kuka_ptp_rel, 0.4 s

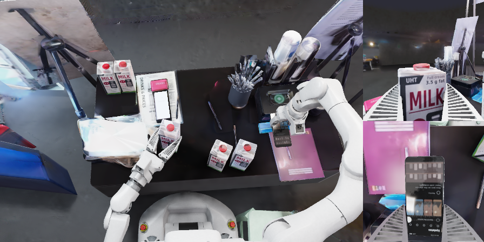R joints 65 -60 -129 -76 -56 68 19, 532 -426 134, 13 -2 -99, -5 100 -3, 70. L joints 88 16 0 -130 -12 0 -24, 469 66 214, 82 -57 1, -56 -82 -2, 82. Camera 27 20 1324, 41 0 -91, -3 -100 -1

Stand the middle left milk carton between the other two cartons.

R: PTP_REL {A1 -0.02, A2 -1.51, A3 -2.82, A4 1.43, A5 -8.60, A6 0.82, A7 -8.47}
R: GRIP(28.9)
L: PTP_REL {A1 2.59, A2 -0.11, A3 3.04, A4 -1.01, A5 2.60, A6 -2.02, A7 0.36}
L: GRIP(42.7)
